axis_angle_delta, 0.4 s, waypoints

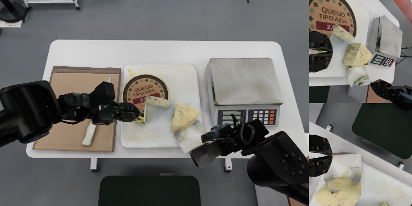R 311 -200 132, 11 14 -98, 86 48 16, 3. L 401 49 186, 17 -72 -67, -97 -23 0, 0. Camera 170 -9 866, 37 0 -93, 2 -100 1

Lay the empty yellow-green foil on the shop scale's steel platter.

right position: -0.1 0.0 -0.4; rotation: -0.52 0.85 0.09 0.1; gripper: 1.7
left position: 0.0 0.0 0.0; rotation: -0.01 0.85 0.53 0.1
